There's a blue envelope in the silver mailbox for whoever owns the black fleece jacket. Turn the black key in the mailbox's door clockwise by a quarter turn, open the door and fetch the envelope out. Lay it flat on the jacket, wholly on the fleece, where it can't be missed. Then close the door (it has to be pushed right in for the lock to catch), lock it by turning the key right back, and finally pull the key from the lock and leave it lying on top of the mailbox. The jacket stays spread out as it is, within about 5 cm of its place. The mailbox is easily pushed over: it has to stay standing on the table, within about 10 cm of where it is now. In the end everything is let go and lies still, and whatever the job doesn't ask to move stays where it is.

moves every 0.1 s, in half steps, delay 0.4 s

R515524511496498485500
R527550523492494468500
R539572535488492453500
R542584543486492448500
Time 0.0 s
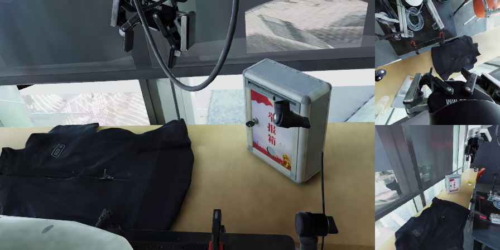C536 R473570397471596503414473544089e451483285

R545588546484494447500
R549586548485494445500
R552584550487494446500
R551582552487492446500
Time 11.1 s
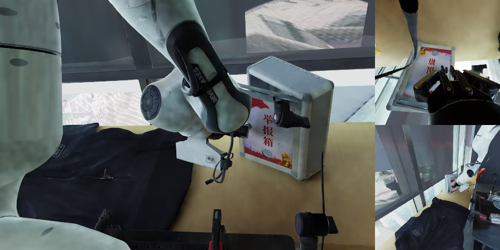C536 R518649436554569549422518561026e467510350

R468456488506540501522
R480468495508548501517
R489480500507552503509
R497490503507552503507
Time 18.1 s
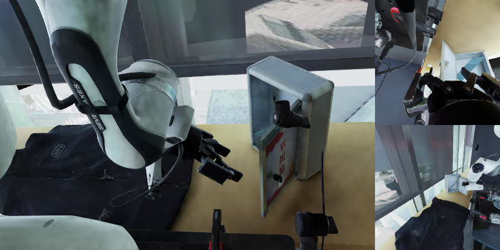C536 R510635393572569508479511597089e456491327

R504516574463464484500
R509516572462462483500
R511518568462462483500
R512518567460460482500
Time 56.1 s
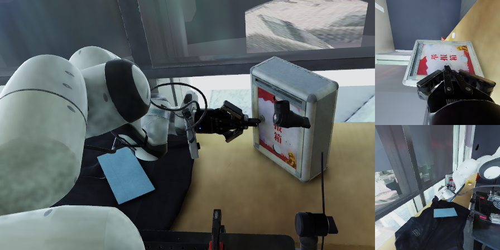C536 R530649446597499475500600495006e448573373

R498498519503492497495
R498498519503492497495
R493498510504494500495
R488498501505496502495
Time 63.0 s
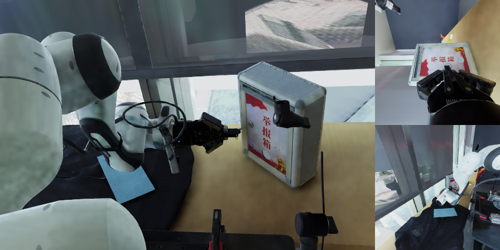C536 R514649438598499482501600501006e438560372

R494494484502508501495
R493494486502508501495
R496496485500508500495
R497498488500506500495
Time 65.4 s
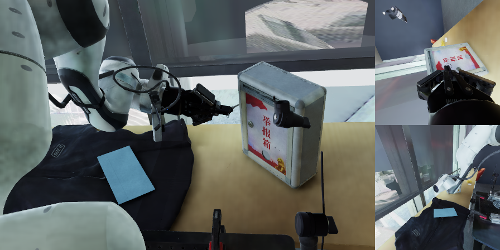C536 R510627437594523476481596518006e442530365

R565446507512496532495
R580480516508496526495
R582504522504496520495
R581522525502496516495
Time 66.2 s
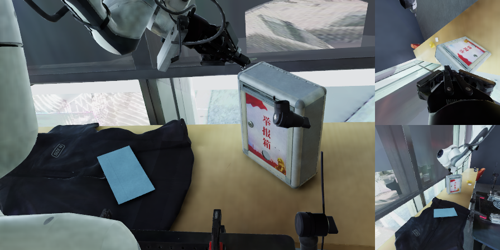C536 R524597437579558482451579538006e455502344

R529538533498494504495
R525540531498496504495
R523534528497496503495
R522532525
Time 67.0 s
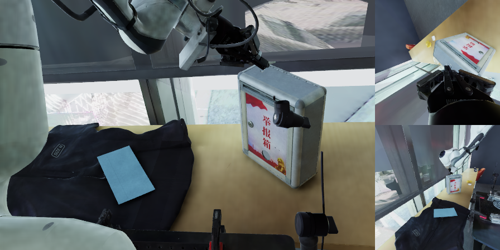C536 R534602439576563483447575540006e460505346

R515528520
R515524520
R515518520
R515514520
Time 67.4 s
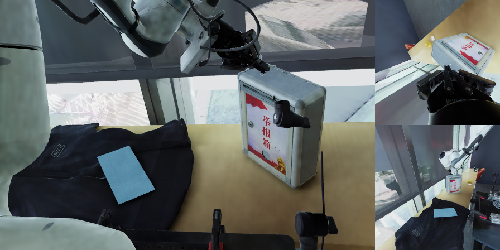C536 R534605439576563483446575539006e460506348

R517514521
R515514520
R514512517
R510508513
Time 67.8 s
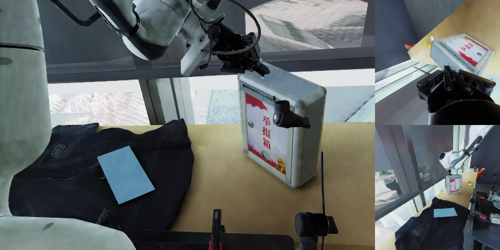C536 R534606439576563483446575539006e461507348

R504502511
R499498506
R497494503
R498494499
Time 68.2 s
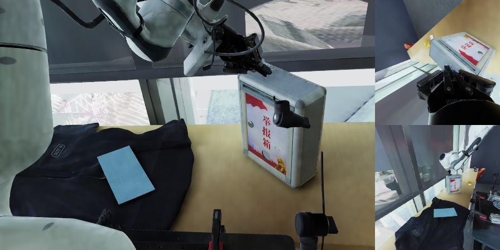C536 R536608441576564484446574539006e461508349

R500496496
R501498494
R501498494
R501498494
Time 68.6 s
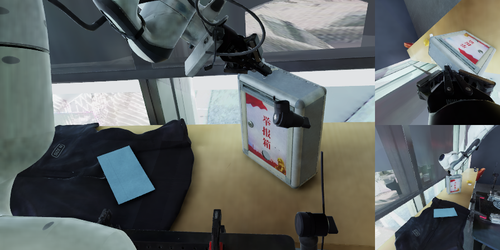C536 R536608443576563485446575538006e461509351

R498498495
R498498495
R498498495
R498498495500500500514
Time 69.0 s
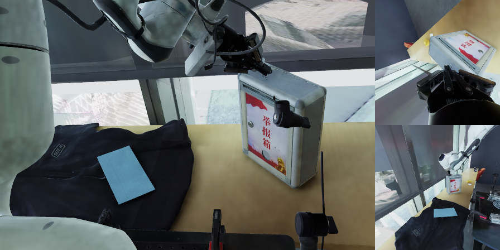C536 R536608443576563485446575538006e461509351

R498498495500500500513
R498498495500500500512
R498498495
R498498495
R498498495
R499496497
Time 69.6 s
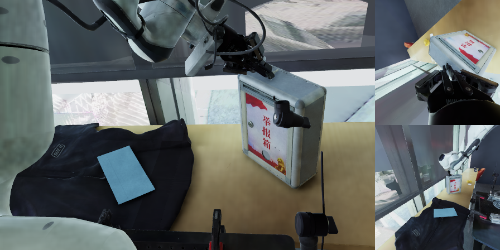C536 R536608443576563485446575538017e461509351

hold
hold
hold
hold
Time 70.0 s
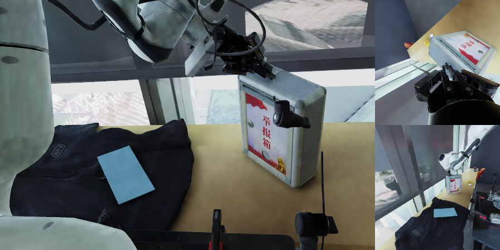C536 R536608442576563484446575538019e461509350

R485490504
R473480507
R459464508500500500507
R452454509500502500507
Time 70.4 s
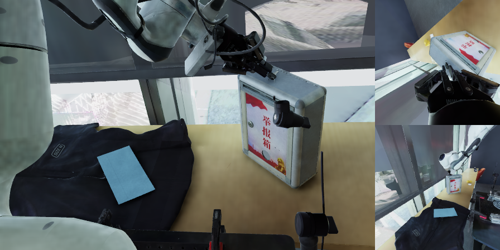C536 R536608442576563484446575538019e461508350

R450442508500502500526
R450436508499502502521
R451434507498502504539
R451434507498502505530
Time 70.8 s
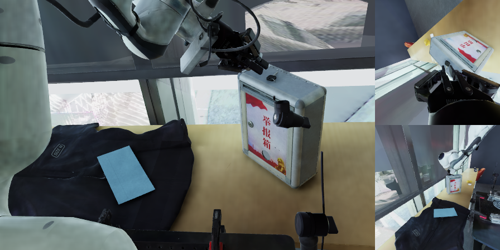C536 R533605443577563485446575538023e459507349

R452432509499504506540
R451434511499504506535
R465456510499504506526
R476478509498502505517
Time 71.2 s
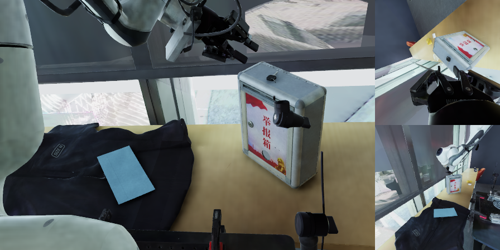C536 R526595444578561486447576538050e457504346

R489498506498502505509
R496508505498502505500
R496510505498504505500
R496510505498504505500
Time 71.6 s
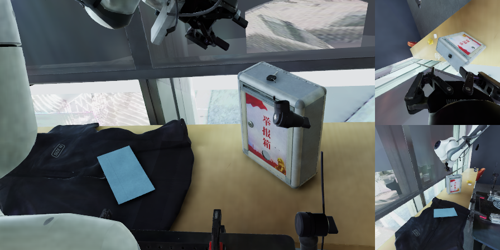C536 R520585445578561486447576538084e455501343

R497508507
R500506511
R502506510
R503506508
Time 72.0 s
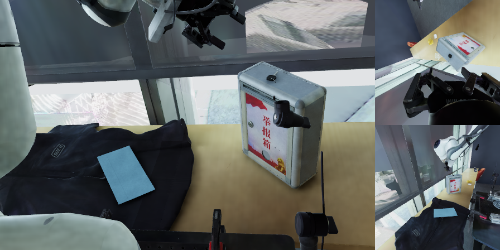C536 R519584444577562485447575538089e454501343

R502504505
hold
hold
hold
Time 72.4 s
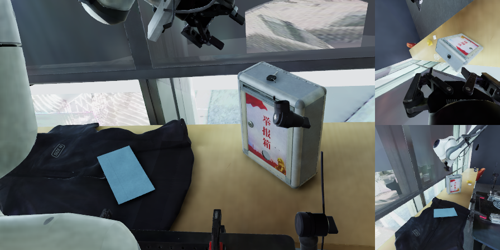C536 R519585445576563484446575538089e454502344

R502498496
hold
hold
hold
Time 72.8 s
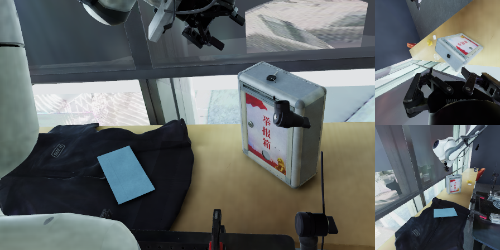C536 R519585446576563484446575538089e454503345

hold
hold
hold
hold
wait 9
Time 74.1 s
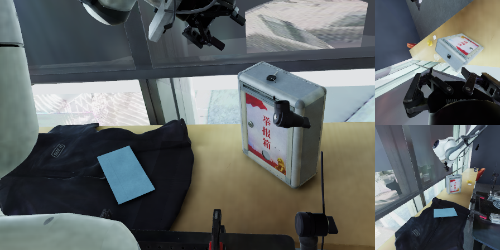C536 R519585445576563483446575538089e454502344

done
